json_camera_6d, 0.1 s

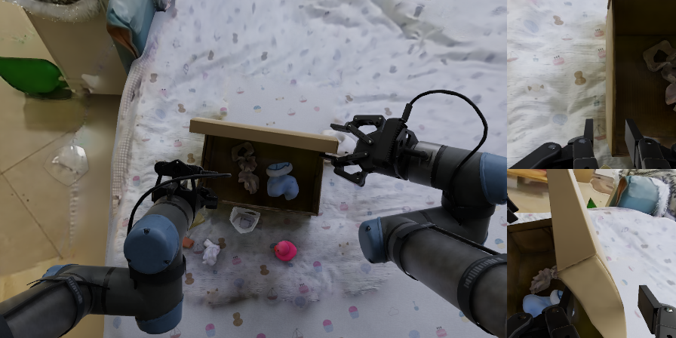R 156 -55 795, -76 -24 61, 37 -93 9, 59. L -135 40 864, 5 -25 97, 99 12 -2, 30. Camera 921, 0 -47 -88
{"right": {"position": [0.156, -0.055, 0.795], "rotation": [-0.542, -0.291, -0.789, 0.366, -0.926, 0.090], "gripper": 0.059}, "left": {"position": [-0.135, 0.040, 0.864], "rotation": [0.111, -0.961, -0.251, 0.992, 0.121, -0.024], "gripper": 0.030}}

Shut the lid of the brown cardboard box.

{"right": {"position": [0.154, -0.045, 0.793], "rotation": [-0.573, -0.203, -0.794, 0.317, -0.948, 0.014], "gripper": 0.060}, "left": {"position": [-0.150, 0.038, 0.858], "rotation": [0.112, -0.962, -0.248, 0.992, 0.122, -0.024], "gripper": 0.030}}
